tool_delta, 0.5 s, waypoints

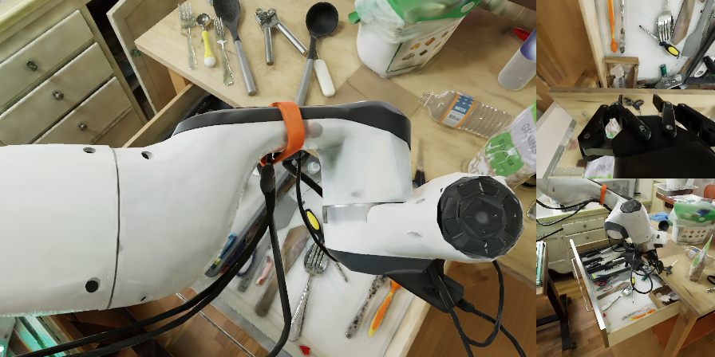R 258 577 218, 25 91 34, -82 2 57, 64. Camera 850, 0 89 45, 100 0 0

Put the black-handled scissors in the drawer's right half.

R454499521499487500508
